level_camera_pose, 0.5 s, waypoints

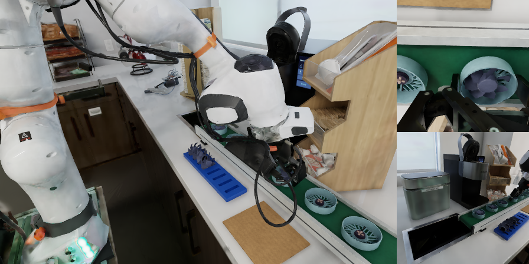R 191 427 497, 30 94 16, -47 0 88, 67. Camera 488, -5 48 88, 100 10 0
R548607374530594516453500588067

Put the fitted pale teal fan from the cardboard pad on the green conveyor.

R548607375531594516453500588026
